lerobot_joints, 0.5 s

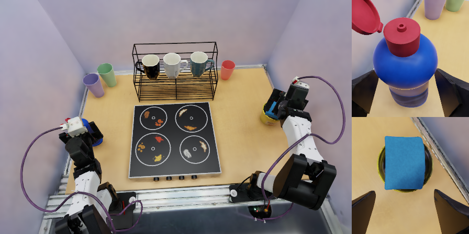R joints -24 71 50 -18 7 6, 316 -462 163, 66 -43 -62, -55 -84 0, 84. L joints 21 48 10 29 0 0, 287 420 143, 92 37 -15, 37 -93 1, 84. Camera -129 27 879, 52 -2 -85, -7 -100 -2
{"right_j1.pos": -24.3, "right_j2.pos": 70.6, "right_j3.pos": 50.5, "right_j4.pos": -17.7, "right_j5.pos": 7.2, "right_j6.pos": 6.2, "right_grip.pos": 100, "left_j1.pos": 21.5, "left_j2.pos": 48.2, "left_j3.pos": 10.1, "left_j4.pos": 29.3, "left_j5.pos": -0.1, "left_j6.pos": 0.2, "left_grip.pos": 99}

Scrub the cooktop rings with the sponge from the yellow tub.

{"right_j1.pos": -24.7, "right_j2.pos": 72.8, "right_j3.pos": 50.9, "right_j4.pos": -15.7, "right_j5.pos": 7.0, "right_j6.pos": 6.2, "right_grip.pos": 100, "left_j1.pos": 21.3, "left_j2.pos": 20.9, "left_j3.pos": 7.5, "left_j4.pos": 4.4, "left_j5.pos": -0.7, "left_j6.pos": 0.4, "left_grip.pos": 100}
